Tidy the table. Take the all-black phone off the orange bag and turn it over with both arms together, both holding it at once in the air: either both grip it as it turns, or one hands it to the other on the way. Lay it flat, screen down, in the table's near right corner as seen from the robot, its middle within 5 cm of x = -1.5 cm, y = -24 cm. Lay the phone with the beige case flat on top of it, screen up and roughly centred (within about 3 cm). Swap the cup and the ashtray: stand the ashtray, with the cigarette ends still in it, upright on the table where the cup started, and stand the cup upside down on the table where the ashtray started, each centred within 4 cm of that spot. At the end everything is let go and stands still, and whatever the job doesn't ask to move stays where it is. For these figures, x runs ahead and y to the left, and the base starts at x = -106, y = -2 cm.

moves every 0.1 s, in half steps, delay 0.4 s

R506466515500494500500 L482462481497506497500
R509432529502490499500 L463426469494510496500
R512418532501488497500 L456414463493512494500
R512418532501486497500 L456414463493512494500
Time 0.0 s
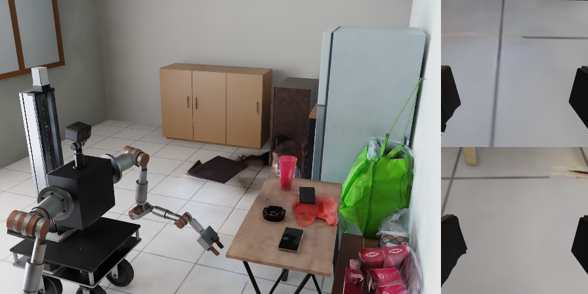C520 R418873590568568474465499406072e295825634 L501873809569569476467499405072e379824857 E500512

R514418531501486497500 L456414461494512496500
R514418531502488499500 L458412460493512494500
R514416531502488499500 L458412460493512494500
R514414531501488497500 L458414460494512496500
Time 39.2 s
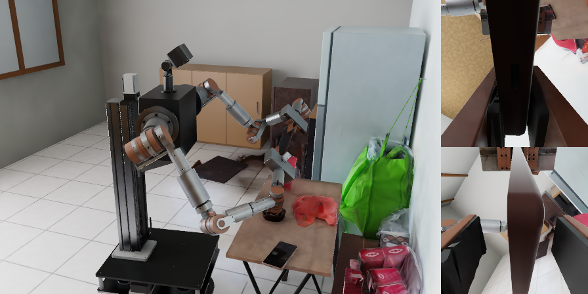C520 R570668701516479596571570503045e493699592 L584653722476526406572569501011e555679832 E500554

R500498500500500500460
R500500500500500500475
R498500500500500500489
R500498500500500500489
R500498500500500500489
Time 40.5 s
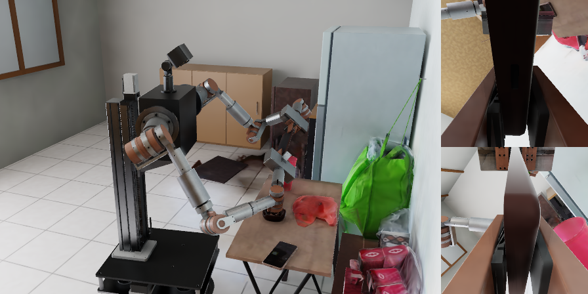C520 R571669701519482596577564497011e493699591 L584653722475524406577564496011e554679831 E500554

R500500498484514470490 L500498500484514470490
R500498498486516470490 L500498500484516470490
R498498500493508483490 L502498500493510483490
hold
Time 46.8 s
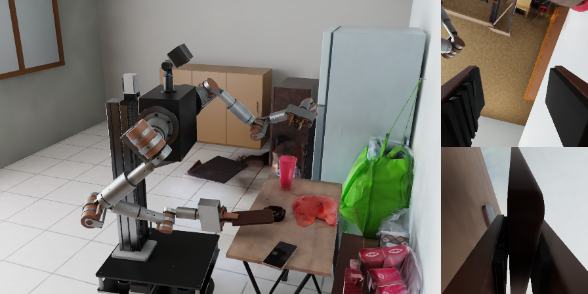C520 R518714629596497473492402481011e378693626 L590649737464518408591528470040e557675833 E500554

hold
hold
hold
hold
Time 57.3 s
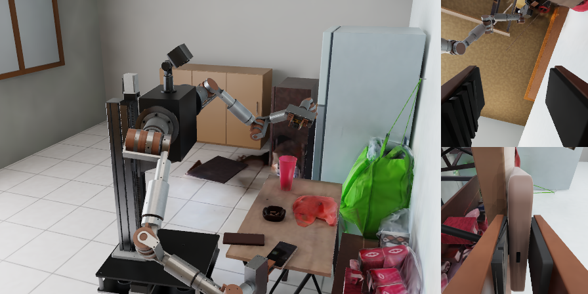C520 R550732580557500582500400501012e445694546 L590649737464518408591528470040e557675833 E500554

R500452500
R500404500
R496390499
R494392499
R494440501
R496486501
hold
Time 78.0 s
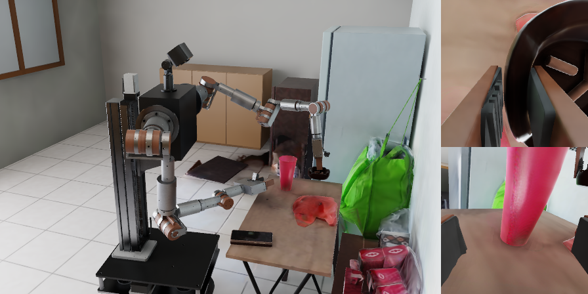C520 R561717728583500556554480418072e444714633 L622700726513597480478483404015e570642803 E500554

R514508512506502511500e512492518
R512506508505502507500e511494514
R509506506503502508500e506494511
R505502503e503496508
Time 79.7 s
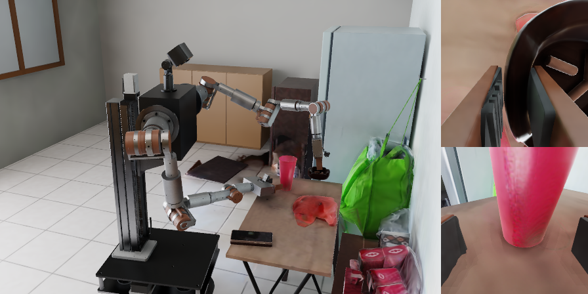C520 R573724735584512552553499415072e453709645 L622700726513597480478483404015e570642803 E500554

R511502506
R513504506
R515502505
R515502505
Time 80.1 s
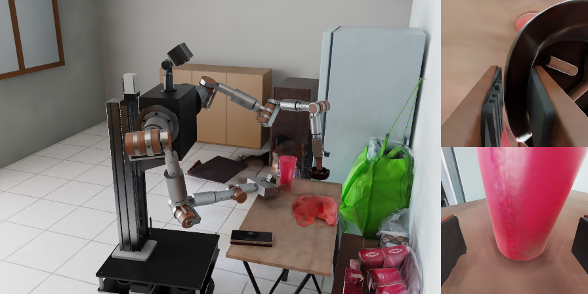C520 R577725737584512552553499415072e458708647 L622700726513597480478483404015e570642803 E500554

R513502506
R511500504
R511500504
R509502504
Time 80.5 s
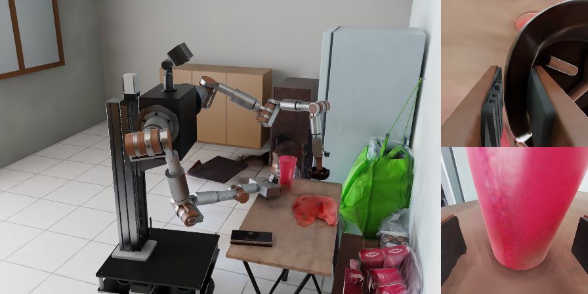C520 R580726738584512552553499415072e461706648 L622700726513597480478483404015e570642803 E500554

R509502502
R509500502
R507500503
R505500503
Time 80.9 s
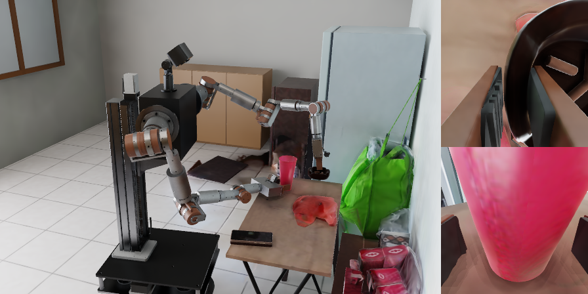C520 R582726739584512552553499415072e463705649 L622700726513597480478483404015e570642803 E500554

R505502503
R507502503
R506500501
R504500501
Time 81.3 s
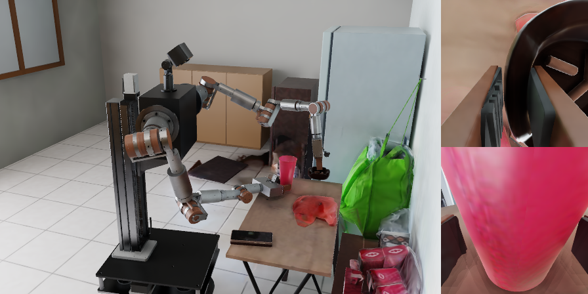C520 R584727740584512552553499415072e465704650 L622700726513597480478483404015e570642803 E500554

R504500501
R504500501
R504500501
R504502501
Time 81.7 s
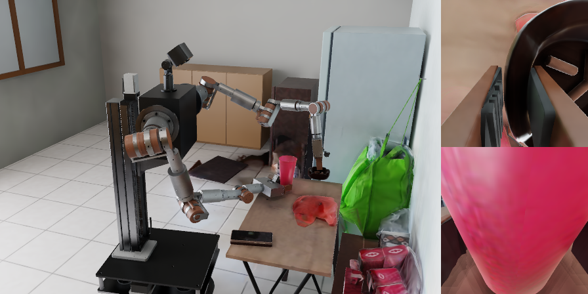C520 R585727740584512552553499415072e466704650 L622700726513597480478483404015e570642803 E500554

R505500503
R505500503
R504500501
hold
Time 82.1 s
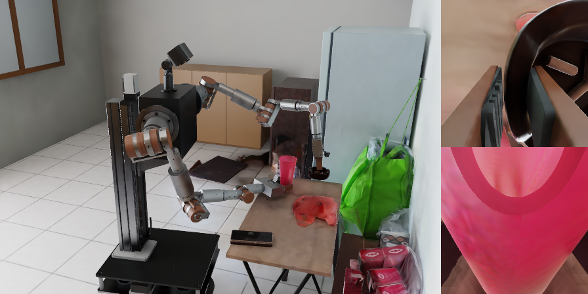C520 R585727740584512552553499415072e467703651 L622700726513597480478483404015e570642803 E500554

hold
hold
hold
hold
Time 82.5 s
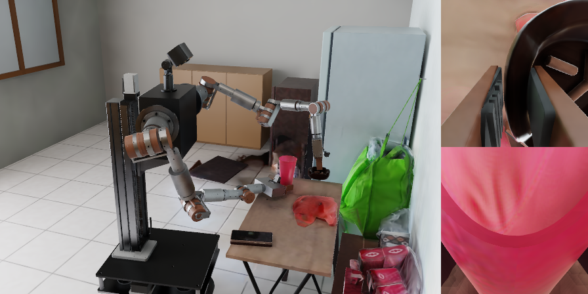C520 R586728741584512552553499415072e468703651 L622700726513597480478483404015e570642803 E500554

R500500500500500500495
R500500500500500500495
R500500500500500500491
R500498500500500500491
R500500500500500500491
R500500500500500500491
R500500500500500500495
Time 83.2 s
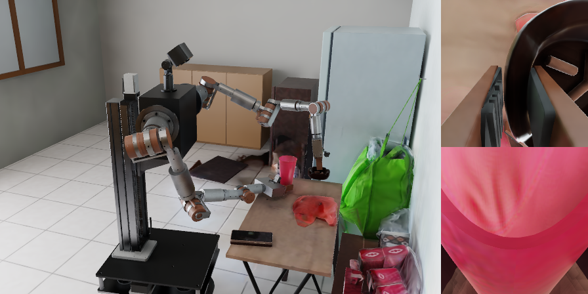C520 R586728741584512552553499415066e468703651 L622700726513597480478483404015e570642803 E500554

R500498500500500500495
R500498500500500500495
R500500500500500500506
R500462500
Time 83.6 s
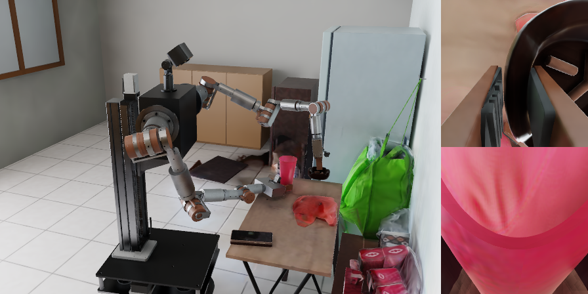C520 R586728741584512552553499415061e468703651 L622700726513597480478483404015e570642803 E500554

R500424500
R500410502
R500410502
R500408500
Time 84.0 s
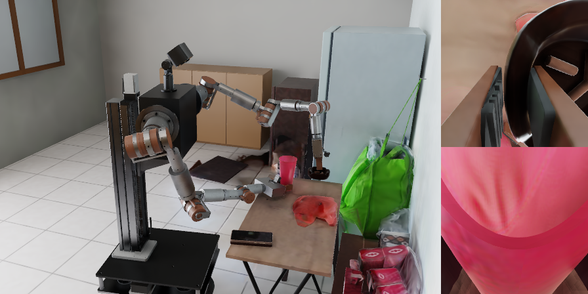C520 R586727740584513552553499415061e468703651 L621700726513597480478483404015e570642803 E500554

R498408500
R498408500
R500408500
R500444502461494475500
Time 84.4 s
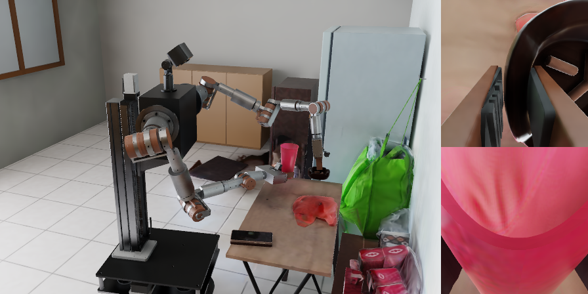C520 R587707740584513552553499415061e467703651 L621700726513597480478483404015e570642803 E500554

R500482502421488449500e572498438
R502496500410488443500e591494420
R504492497408486440500
R502492500408486442500
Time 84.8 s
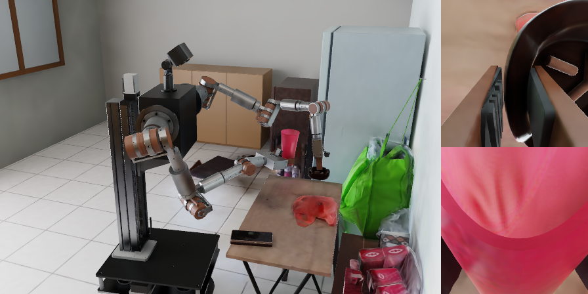C520 R586691741584512552553492416061e470702651 L621700726513597480478483404015e570642803 E500554

R504496497408486444500
R502494500408486444500
R502494500410486441500
R502492502410486441500
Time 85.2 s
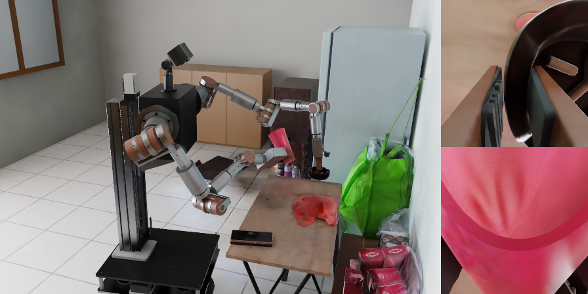C520 R586690741584512552542424450061e486699638 L621700726513597480478483404015e570642803 E500554

R502494500408486442500
R500492502449492467500
R502492502488498492500
hold
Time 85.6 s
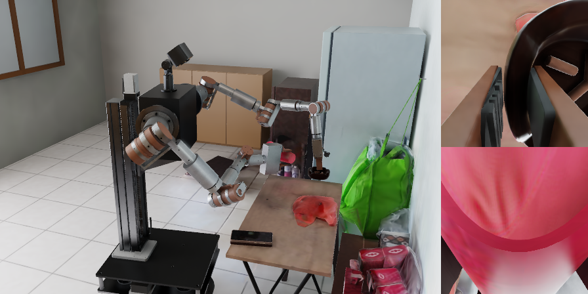C520 R586691741585513552499403526061e502689629 L621700726513597480478483404015e570642803 E500554

hold
hold
hold
R504500487497500496500e502500489
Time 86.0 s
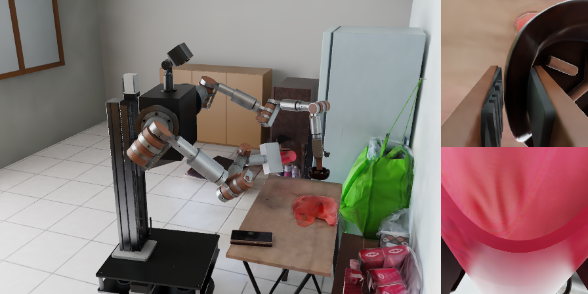C520 R587690740585512552484413546061e509683626 L621700726513597480478483404015e570642803 E500554

R510500455488500482500e509500460
R517500416475500466500e516496420
R517502383465498456500e519490385
R507502360460496448500e517478359
R485502344455492443500e507466338
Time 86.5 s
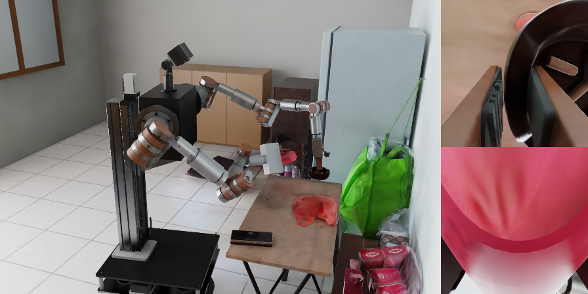C520 R587690738585511552481414548061e509683623 L621700726513597480478483404015e570642803 E500554

R462506340451488446500e495454328
R445510343452486452500e481442333
R430510352458486459500e469436343
R423510370464486468500e461436365
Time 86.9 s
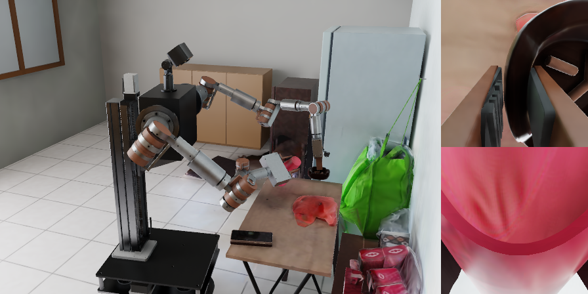C520 R588690714584495554454441566061e512679599 L621700726513597480478483404015e570642803 E500554

R425508392469488477500e457440390
R438504418479490484500e463450419
R463502452488494490500e477470453
R486500480495498497500e490488481
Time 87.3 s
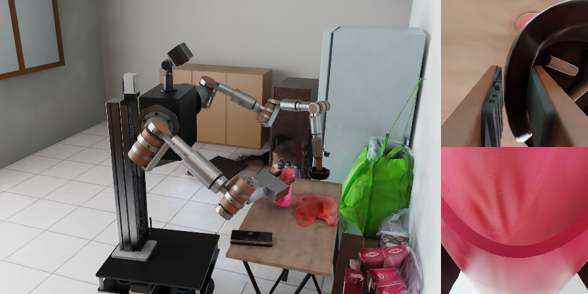C520 R573691679573487567432488572062e507667565 L621700726513597480478483404015e570642803 E500554

R497498496
hold
hold
hold
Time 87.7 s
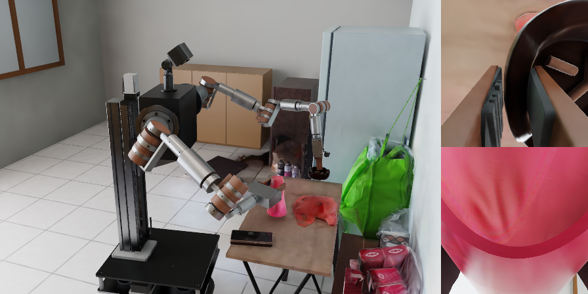C520 R564692668569489572428500569062e501660552 L621700726513597480477483404015e570642803 E500554

R499516504e499512506
R494544513e500532520
R491552516e498536523
R492530510e498520513
R496508503
hold
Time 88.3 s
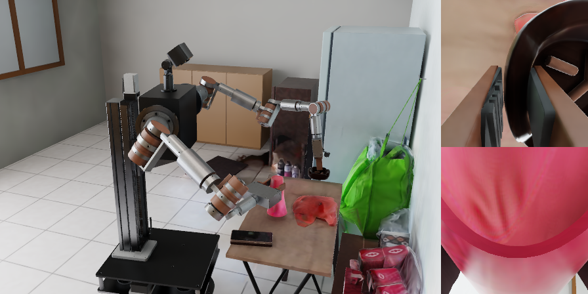C520 R564694669569488572428501569062e501661552 L621700726513597480477483404015e570642803 E500554

hold
hold
R500500500500500500514
R500500500500500500511
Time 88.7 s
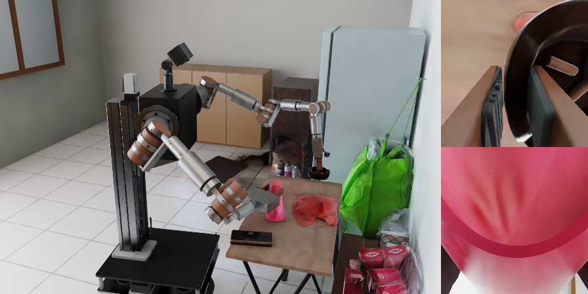C520 R563699670569488572428501569062e501665554 L621700726513597480477483404015e570642803 E500554

hold
hold
hold
hold
R500454500
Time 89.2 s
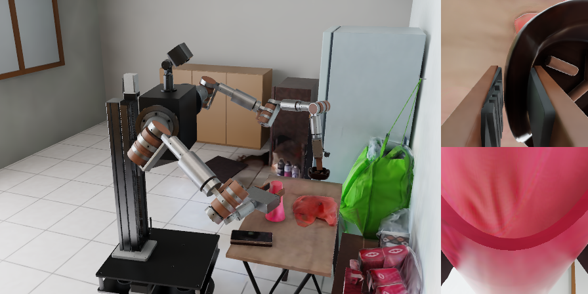C520 R563699670569488572428501569072e501664554 L621700726513597480477483404015e570642803 E500554

R500408500
R489394484
R474400470
R484442479
R499482492
hold
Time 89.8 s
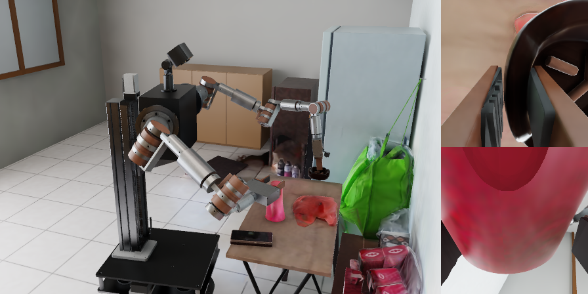C520 R562688670569488572428500569072e501659551 L621700726513597480477483404015e570642803 E500554

hold
hold
L498502502e501502504
L492512514500504498490e500514520
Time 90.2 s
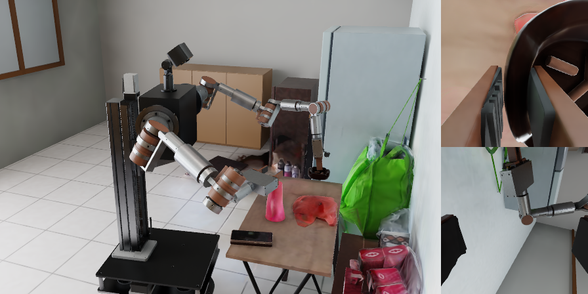C520 R559677666569488572428501569072e500651546 L621700726513597480477483404015e570642803 E500554

L482526526500510498490e500530543
L471540540500514498490e497542560
L456548549500518498490e494550574
L442554558500522498490e489552583
L428556560502524500490e484548588
L418554562502524502490e481542585
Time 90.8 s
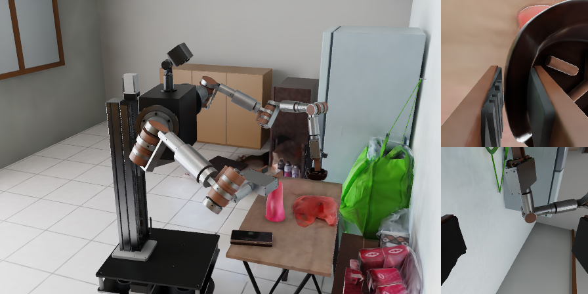C520 R559677666569488571428501569072e499651546 L619703729513597479472483405015e570646809 E500554

L415546559502522502490e478534579
L421538554503520504490e479526569
L434528541501516504490e483518552
L460516526500508502490e490510532
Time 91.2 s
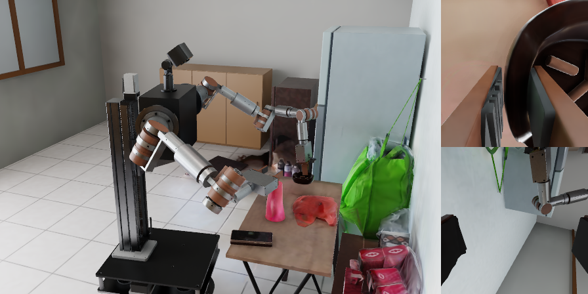C520 R559677666569488571428501569072e499651546 L606714740510597477457483411015e568656825 E500554

L486506511e496504511
hold
hold
hold
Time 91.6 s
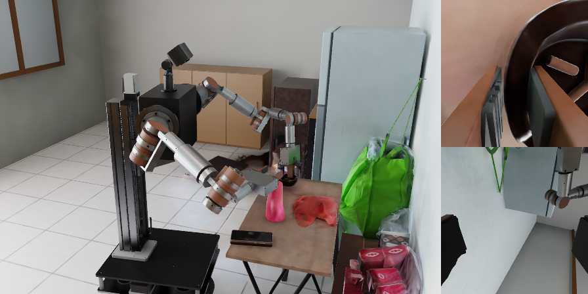C520 R559677666569488572428501569072e499651546 L590721750505597477445483418015e564661838 E500554

hold
L504516499e498506498
L512544498e493518495
L510552498e493520493
L502528500e495510497
L500506500
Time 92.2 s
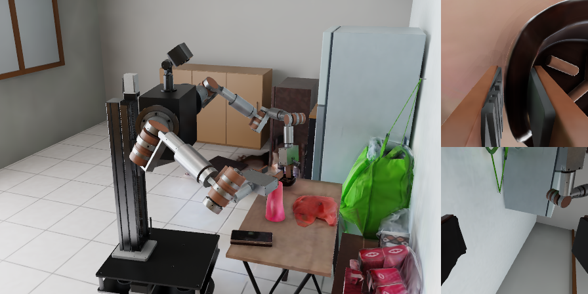C520 R559677666569488572428501569072e500651546 L590722750505597477445483418015e563662839 E500554

hold
hold
hold
L500498500500500500526
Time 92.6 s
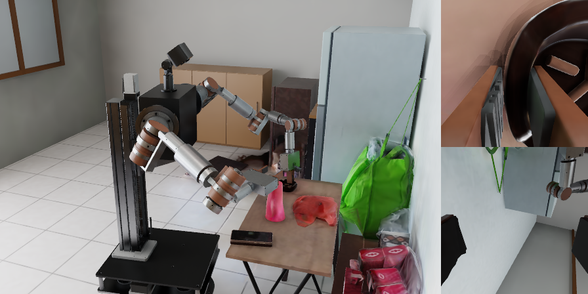C520 R559677666569488572428501569072e500651546 L592729750505597477446483418015e562665839 E500554

L500500500500500500526
L500500500500500500514
hold
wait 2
L500454500
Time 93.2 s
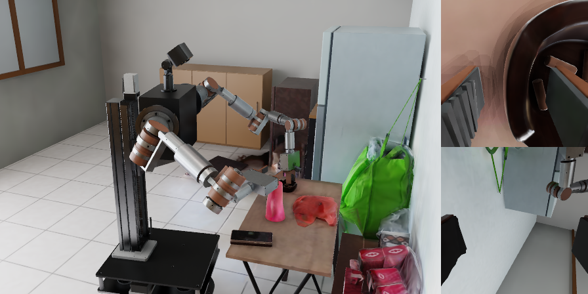C520 R559677666569488572428501569072e500651546 L592729750505597477446483418040e562664839 E500554

L500410500
L499396518
L495402538
L499444527
L501484506
hold
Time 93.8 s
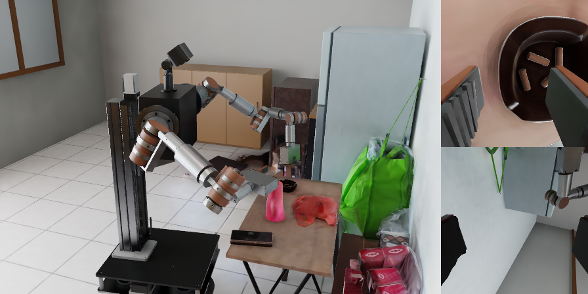C520 R559677666569488571428501569072e500651546 L591717750504597477445483418040e564660839 E500554

hold
hold
hold
hold
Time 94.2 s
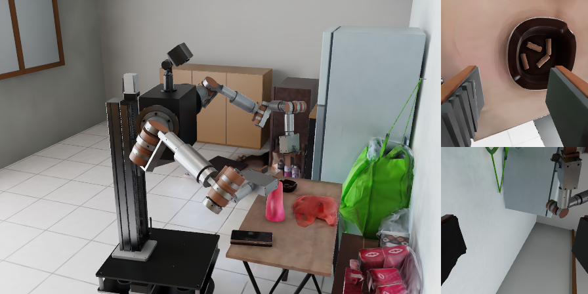C520 R559677666569488571428501569072e499651546 L591707754505597476445483418040e565655843 E500554

hold
hold
hold
hold
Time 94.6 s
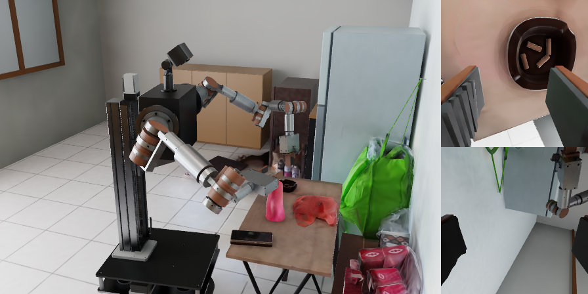C520 R559677666569488571428501569072e499651546 L590707754505597476445483418040e565655843 E500554

hold
hold
hold
hold
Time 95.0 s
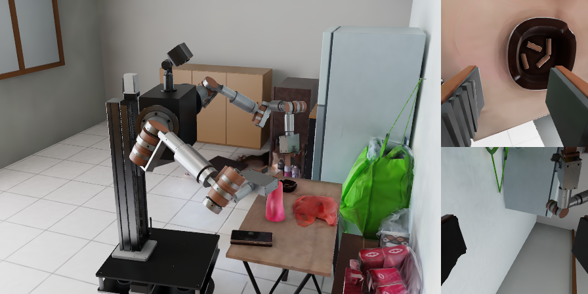C520 R559677666569488571428501569072e499651546 L590707754505597476445483418040e565655843 E500554

done
